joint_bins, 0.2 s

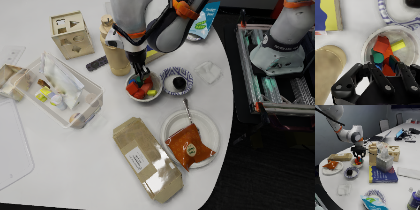R joints 22 25 -6 -123 7 147 -27, 544 157 88, -2 1 -100, -60 80 2, 40. Camera 440 581 666, 4 -45 -89, -100 -8 0

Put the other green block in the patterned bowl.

128 131 128 129 128 130 129 115
